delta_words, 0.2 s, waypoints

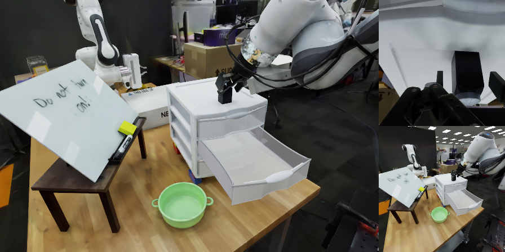R 119 247 658, -28 78 56, -89 1 -45, 64. Camera 594, -2 49 87, 100 4 0

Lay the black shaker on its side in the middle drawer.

R left 7 down 1 away 10 tipaway 1 tipleft 1 close 44
